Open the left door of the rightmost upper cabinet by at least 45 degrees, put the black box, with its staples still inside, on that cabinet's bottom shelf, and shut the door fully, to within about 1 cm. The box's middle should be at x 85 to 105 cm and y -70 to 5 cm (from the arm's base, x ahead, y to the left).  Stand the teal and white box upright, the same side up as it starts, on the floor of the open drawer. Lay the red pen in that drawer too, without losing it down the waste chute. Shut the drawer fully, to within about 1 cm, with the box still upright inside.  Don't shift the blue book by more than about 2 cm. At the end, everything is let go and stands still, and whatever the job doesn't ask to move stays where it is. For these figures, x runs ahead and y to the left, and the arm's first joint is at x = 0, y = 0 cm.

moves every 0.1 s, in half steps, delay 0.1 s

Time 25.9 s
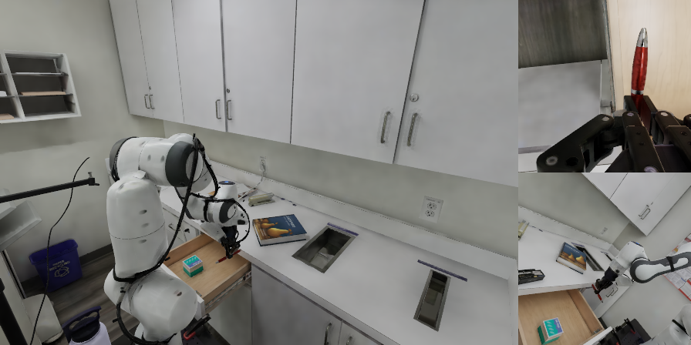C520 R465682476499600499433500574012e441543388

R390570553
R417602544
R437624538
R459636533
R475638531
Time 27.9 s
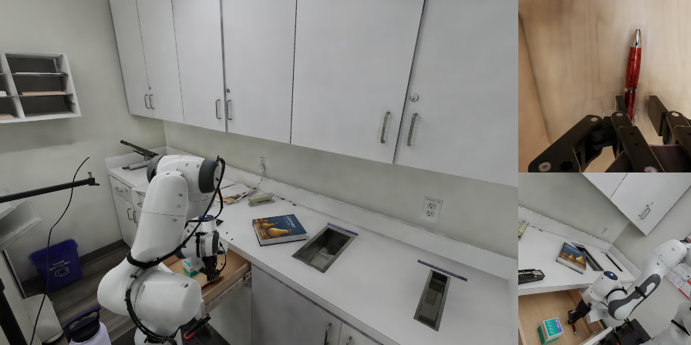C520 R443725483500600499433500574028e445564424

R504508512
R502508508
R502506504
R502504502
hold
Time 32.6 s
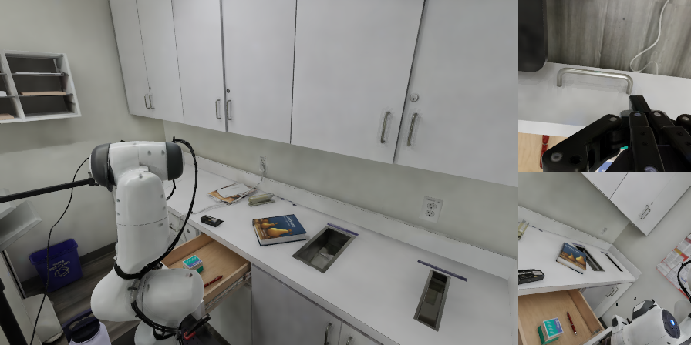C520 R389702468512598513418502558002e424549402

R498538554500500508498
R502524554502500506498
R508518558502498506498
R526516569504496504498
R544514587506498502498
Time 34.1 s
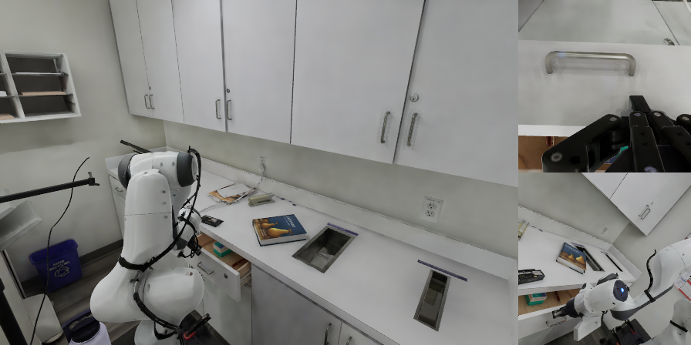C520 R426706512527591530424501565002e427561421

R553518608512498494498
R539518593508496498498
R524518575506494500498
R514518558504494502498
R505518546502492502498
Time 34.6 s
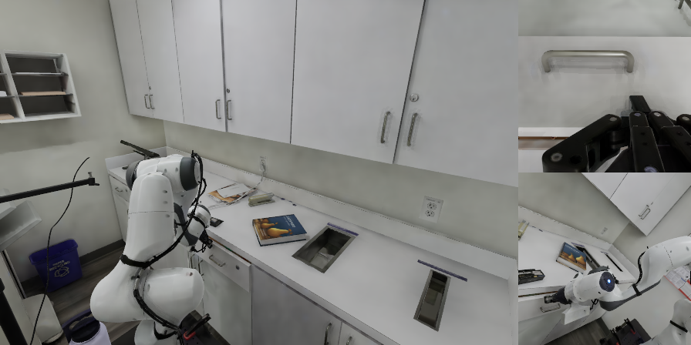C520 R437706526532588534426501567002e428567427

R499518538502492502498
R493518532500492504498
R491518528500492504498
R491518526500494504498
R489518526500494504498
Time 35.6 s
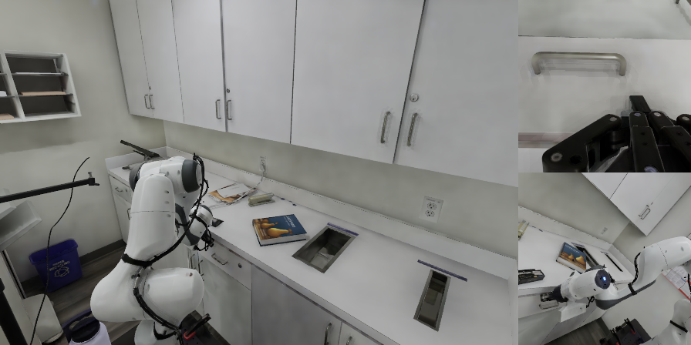C520 R437708530531588535424500565002e429570429

R504502508
R506498506
R506496504
R506496504
R506496504
R506496504
R506496504
R506496504
R506496504
R506496504
R500494498
R494492490
R479486471
R465478453
R454454427496504504498
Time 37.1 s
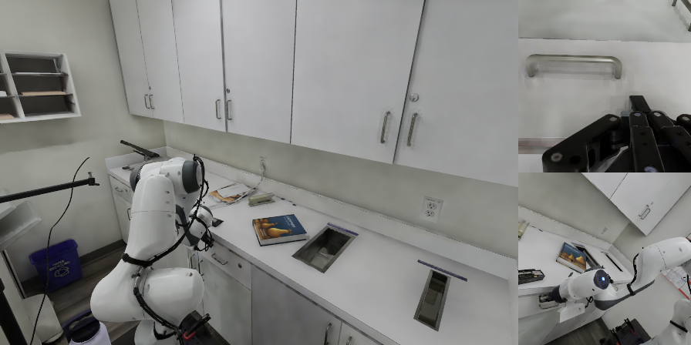C520 R436709530530589536423500564002e429570429

R447432400492506508498
R461398381484510514498
R482374369475512517498
R524358373473508517498
R556354378476504515498
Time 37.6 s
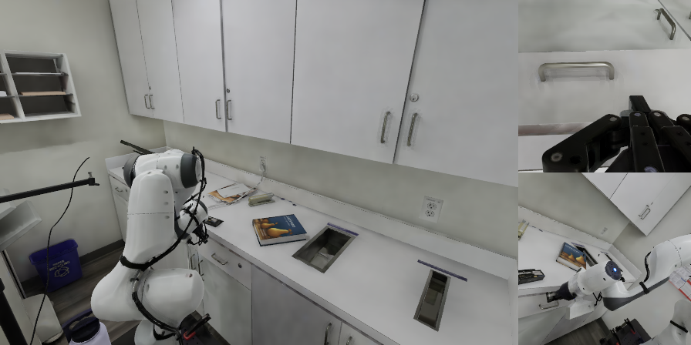C520 R431696524523592530426496568002e431561420

R589368388482496507514
R607388397486490502507
R621408407492484496511
R626422418494480494500
R630430428498478492512
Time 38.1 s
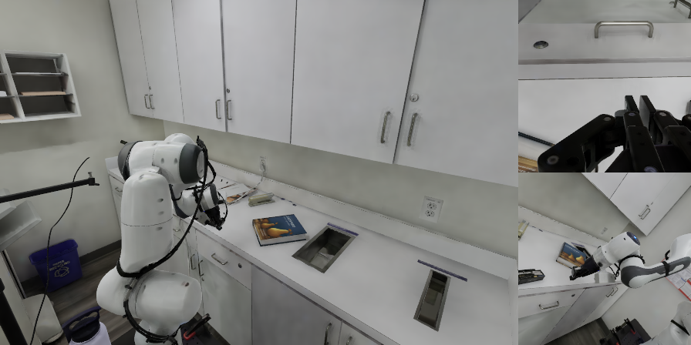C520 R454671516518595527424496565013e439548401

R630432438500476492506
R630432444502476492512
R627434450504476494507
R623432451504476494511
R621430455506478494506
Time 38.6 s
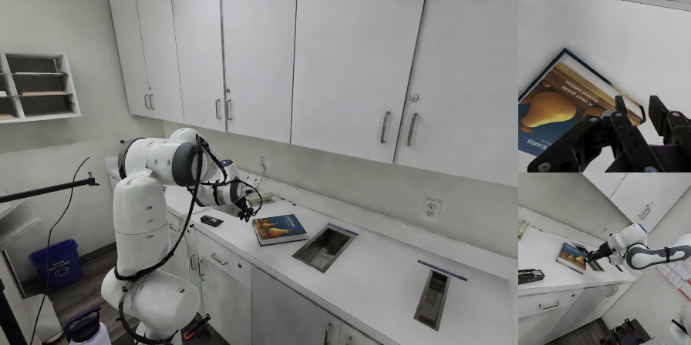C520 R487656511520592533416499554029e443544391

R613422455506484492508
R605414455508488490500
R592404445510498488500
R582396436510504488500
R572388428512512488500
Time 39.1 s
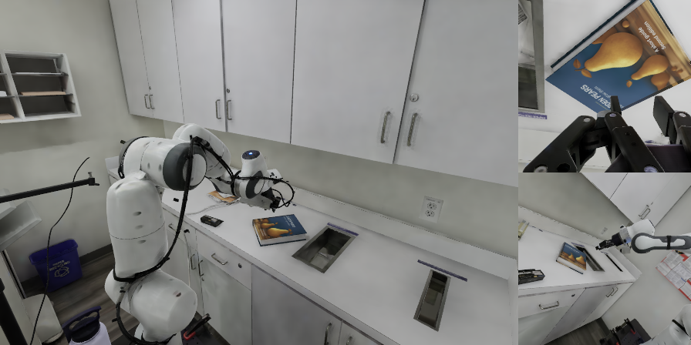C520 R516638505525587541413502549038e444543384

R568384422514516488500
R566384420514518488500
R566384418512518486500
R568386418512520486500
R570388420512520484500
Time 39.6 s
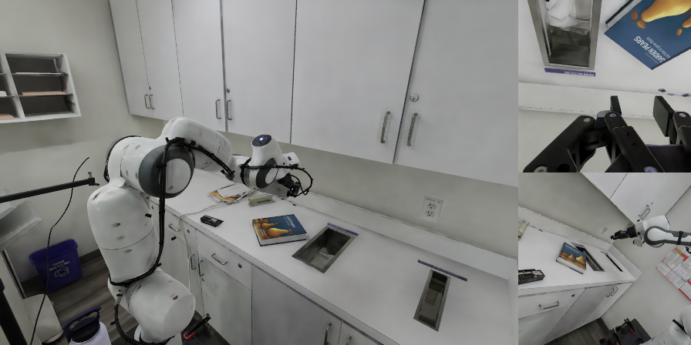C520 R537613493539579548420504559038e441541373

R572390424512520486500
R572390428514522486500
R574392432514522486500
R576392434514522486500
R578392436514524488500
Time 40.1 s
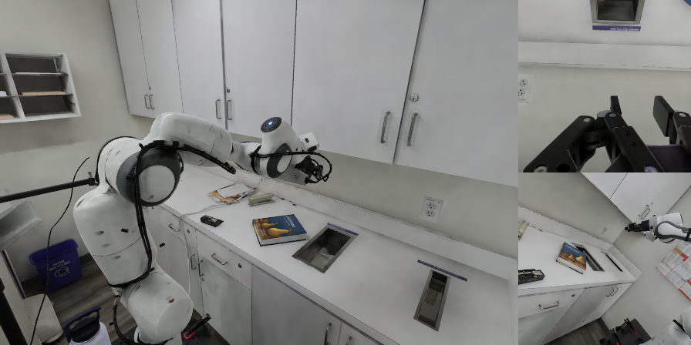C520 R558587478555567550429506570038e438540367

R578392438516524488500
R580392442516524488500
R584392444516524488500
R586396448516522488500
R589400455516522488500
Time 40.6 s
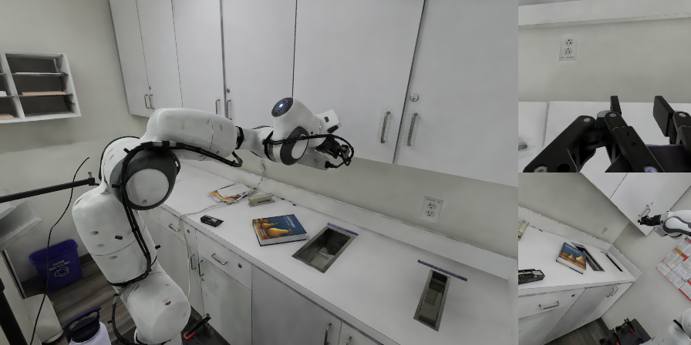C520 R577561463569554548441504580038e439540366

R579416466514520490500
R571430478514518494500
R548456493510512498500
R534474503508510500500
R514496514506506504500
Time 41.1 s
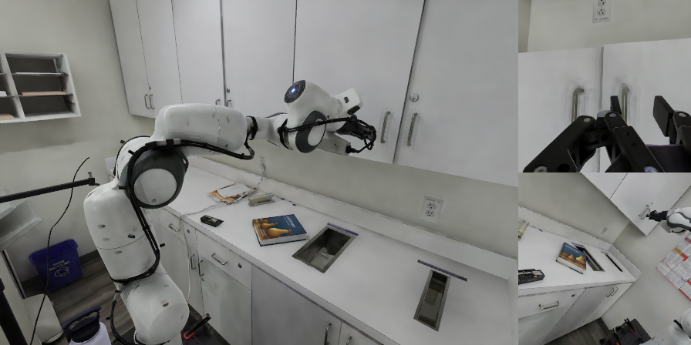C520 R593543453579543544450503587038e444541369

R501508518506502506500
R493516520504502506500
R489520520504500506500
R487520520504500506500
R487520518504500508500
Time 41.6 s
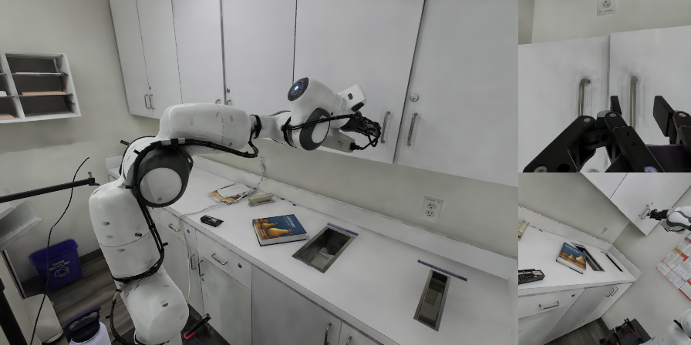C520 R595540453580542543452502588038e446541370

R485518518502500506500
R486516516
R486512510
R490510502
R492506496
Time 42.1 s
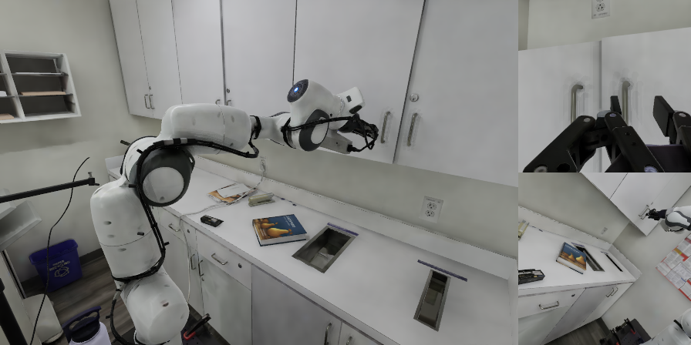C520 R594542455579543544452499588038e446541371

R494504494
R494502494
R494502494
R494500494
R496500496
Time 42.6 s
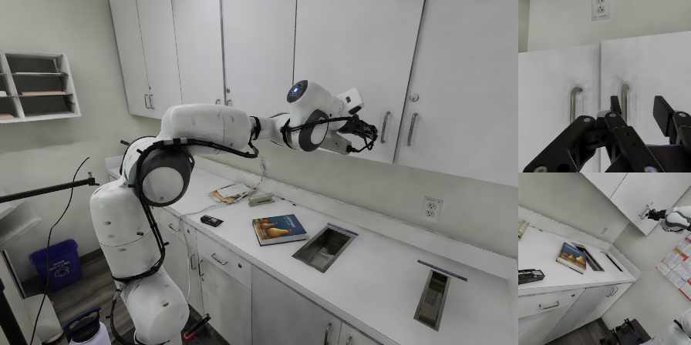C520 R594543455579544543452500588038e446541371

R498500496
R500500498
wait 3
R510500504
R516500508
R537502519
R557502528
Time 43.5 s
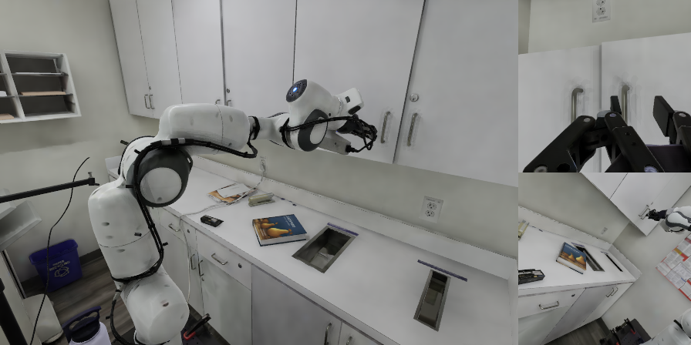C520 R593543455579544543452500588038e446541371

R581500540
R599498549
R599496551
R595492549
R577490538
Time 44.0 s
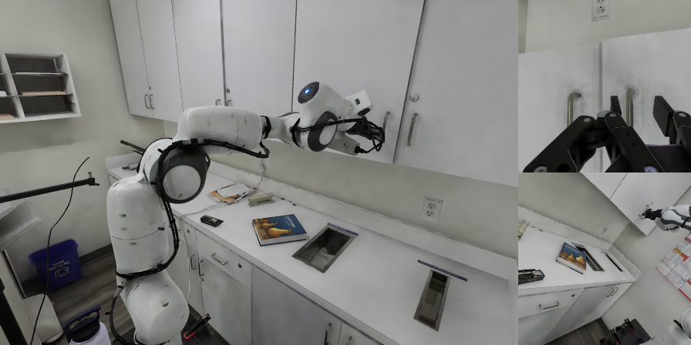C520 R603545460578545543452499588038e453543377

R559488528
R543486519500498498462
R532488513500498498462
R524488509500498498465
R522490509500498498475
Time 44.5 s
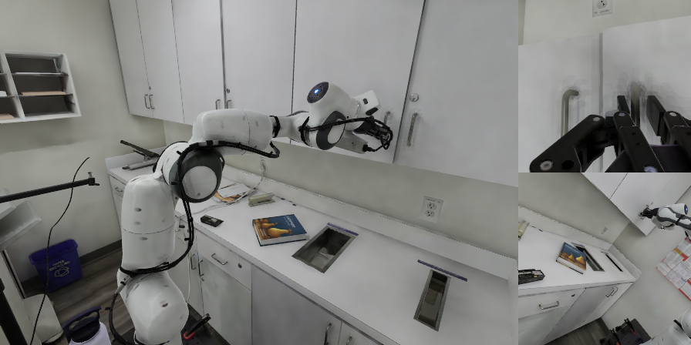C520 R609545463579545542453500588020e460546383

R520492507500498498485
R518492511500496498491
R514492506500498496491
R510492504502500496491
R496492492502504496491
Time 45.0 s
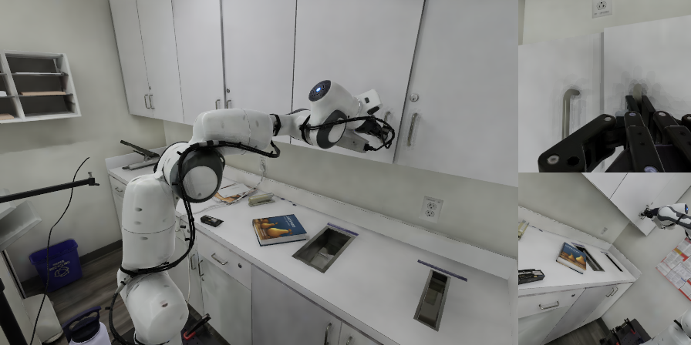C520 R610545463578546543452499588009e460546383

R483492481502508496491
R453492459500514496491
R426494438500520498491
R390494417502524498491
R363494404504526500491
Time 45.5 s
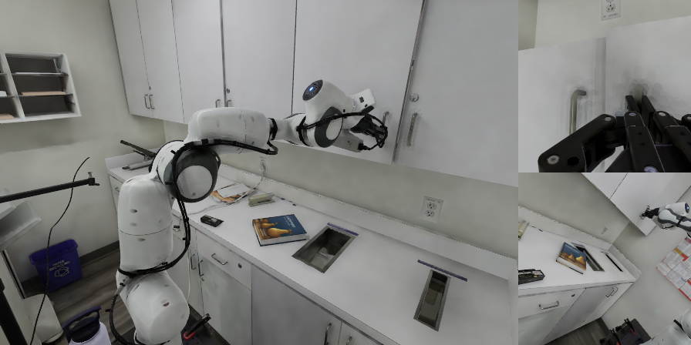C520 R606545460581546536459501591009e456545380

R339494401504526500491
R323492401504528500491
R312492411504528496491
R306492420504528492491
R304490434504528484491
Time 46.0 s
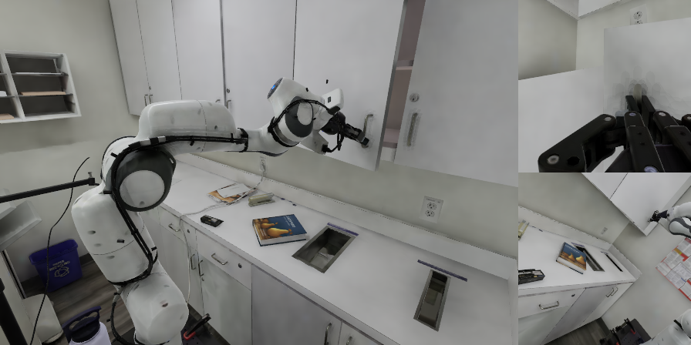C520 R584545444586548519478500598009e436541364

R303490446505528478491
R303490462503526474491
R303490474503526474491
R304490488501526474491
R306490500501526476491
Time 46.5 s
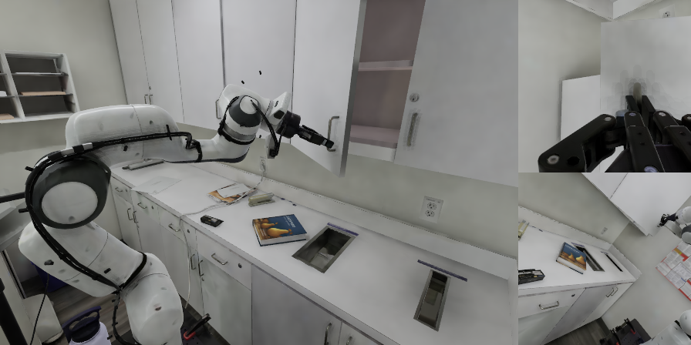C520 R552545435591541500500500600009e411544353

R312490515501526478491
R317490525501524482491
R327490537500524486491
R333490547500524490491
R342490558502526492491
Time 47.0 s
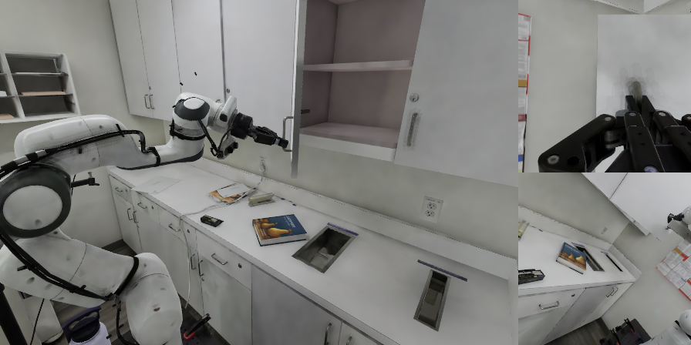C520 R518545436592533481520501598009e394552351

R350490566502528494491
R362490572502528496491
R370490576502530498491
R392490573502526500491
R410492565504524502491
